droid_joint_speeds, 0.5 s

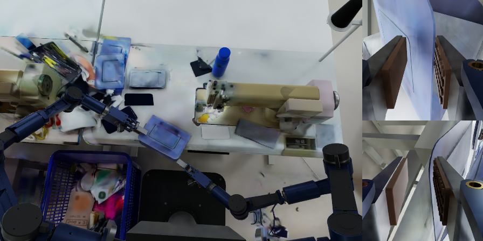R joints -53 72 -112 -33 53 -4, 258 21 6, 54 70 -47, 29 36 88, 21. L joints 34 45 -63 15 -70 22, 385 203 45, -33 -80 -50, -4 54 -84, 20. Camera 144 20 1174, 26 1 -97, 5 -100 0

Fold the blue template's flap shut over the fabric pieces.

[0.10, -0.24, -0.07, 0.01, -0.28, 0.04, 0.66, 0.02, -0.02, 0.05, 0.00, -0.05, 0.22, 0.64]
